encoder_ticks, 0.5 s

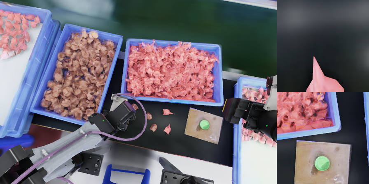R joints -13 78 98 -83 -5 -11, 279 -277 319, 47 -1 -88, -1 -100 0, 93. L joints -37 83 32 -25 -10 -34, 213 104 13, 30 -1 -95, -3 -100 0, 47. Camera 150 1 772, 24 5 -97, 21 -98 0
1905,2931,3163,1105,1987,1928,93,1625,2987,2414,1759,1935,1659,47

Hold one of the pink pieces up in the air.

1905,2931,3163,1106,1987,1928,93,1633,2994,2416,1755,1942,1674,35
